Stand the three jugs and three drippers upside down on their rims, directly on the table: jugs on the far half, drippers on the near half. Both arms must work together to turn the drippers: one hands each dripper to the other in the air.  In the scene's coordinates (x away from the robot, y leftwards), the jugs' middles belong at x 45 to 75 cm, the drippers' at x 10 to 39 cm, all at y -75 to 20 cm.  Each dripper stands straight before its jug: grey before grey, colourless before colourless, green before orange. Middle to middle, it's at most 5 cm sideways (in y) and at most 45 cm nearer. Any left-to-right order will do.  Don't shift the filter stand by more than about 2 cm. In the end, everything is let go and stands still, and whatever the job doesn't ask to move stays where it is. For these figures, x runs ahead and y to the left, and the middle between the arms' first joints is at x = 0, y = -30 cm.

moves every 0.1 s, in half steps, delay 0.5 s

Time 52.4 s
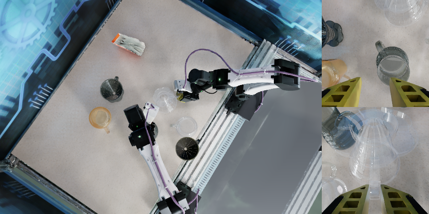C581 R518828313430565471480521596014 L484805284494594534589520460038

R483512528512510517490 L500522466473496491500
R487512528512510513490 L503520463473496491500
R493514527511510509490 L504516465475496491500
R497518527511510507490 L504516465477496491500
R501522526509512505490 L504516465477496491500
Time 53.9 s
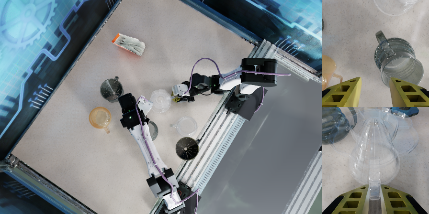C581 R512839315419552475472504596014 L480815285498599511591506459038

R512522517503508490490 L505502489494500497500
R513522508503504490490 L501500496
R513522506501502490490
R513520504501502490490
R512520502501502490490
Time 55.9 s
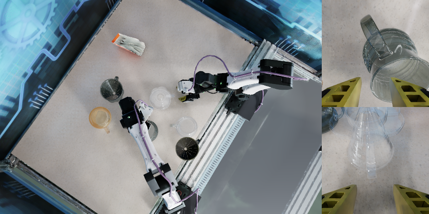C581 R520837321421559485482501598048 L481826279502600500592498461038

R465428480495486527500 L499512504
R463426481496486529500 L500512502
R461426481496486529500 L500512502
R463430483498488529500 L500510500502500500462
R468444488499492522500 L500504502502500502462
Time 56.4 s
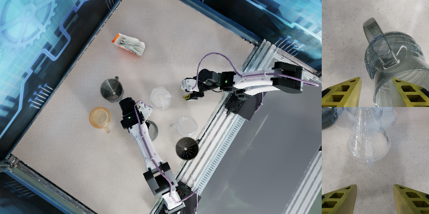C581 R524836322423562486483501599048 L481829280502600502592499461038

R479462493498494516500 L500500502502500502484
R487478494499496510500 L506500497500502498495
R492486497501498506500 L506500497498502498495
R496494501 L506500497498502498495
R496482502 L506482499
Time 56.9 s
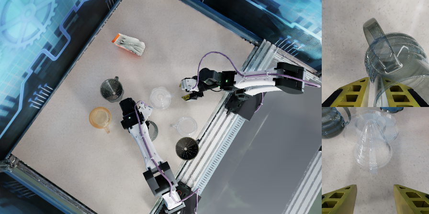C581 R522831321420557482479502598048 L480830280501600503592500461011

R496468502 L504464499
R498438502498502498500 L504430499
R506428501495504491500 L502394500
R514444500485508478500 L503374506506502501495
R522470499478512467500 L508372501508504503495
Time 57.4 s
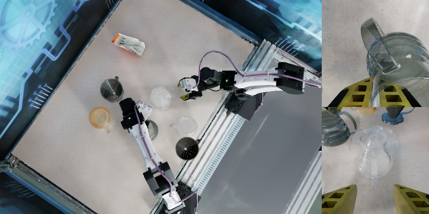C581 R520827320417552480477501597048 L480831281500600503592501462006

R524504501466516454500 L518382500515508508495
R524520501459520449500 L523382505526512513495
R521522503455524449500 L526378517539518519495
R519522504453526450500 L524370527548520526495
R517520504451526450500 L519380536552522530495
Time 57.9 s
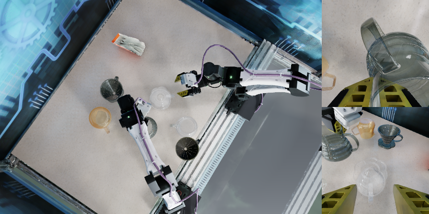C581 R515805321412543481478498598048 L479818283499600506592504462006

R517516506451526450500 L514394543554522531495
R517516504451526450500 L507406552556522531495
R518514502451526452500 L503406558559522533495
R518514500451526452500 L502402564563520536495
R518514502449526452500 L503398566567520538495
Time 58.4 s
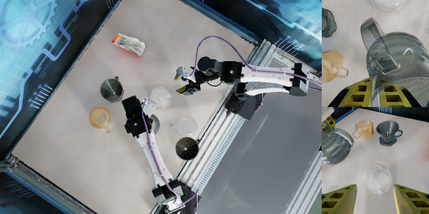C581 R514798322417552479488520597048 L483802284493598520589516458006

R518512502449526450500 L503398568569520537495
R518512500449526450500 L501398572571520537495
R520510497451526450500 L500400577574520539495
R520510495451526450500 L502400578576520541495
R522510497449526450500 L504400578580520540495
